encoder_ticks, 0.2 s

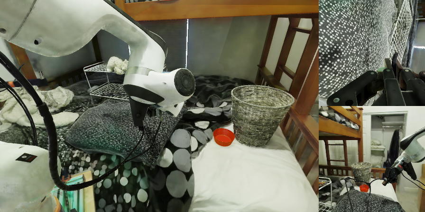R joints 56 -21 -46 -146 54 124 -23, 400 246 302, -9 84 -54, 7 55 83, 9. Camera 233 -357 629, 32 81 -48, 92 -39 -5
2689,1811,1521,390,2659,3464,1786,9

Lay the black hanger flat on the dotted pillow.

2715,1851,1502,338,2749,3526,1683,0
